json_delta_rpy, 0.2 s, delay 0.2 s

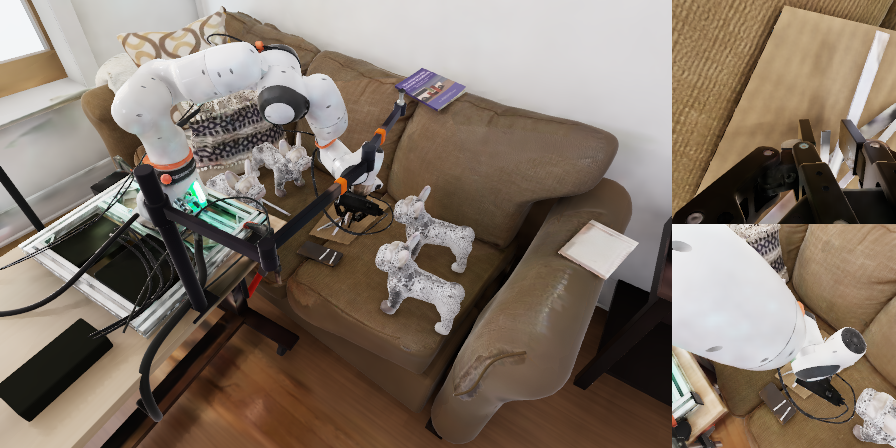R 399 -342 49, -18 18 -97, -37 90 24, 25. Camera -531 -898 1138, 59 38 -71, 55 -84 0

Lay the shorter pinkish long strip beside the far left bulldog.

{"arm": {"position": {"x": -0.1, "y": 0.1, "z": 0.5}, "grip": 0.00}}
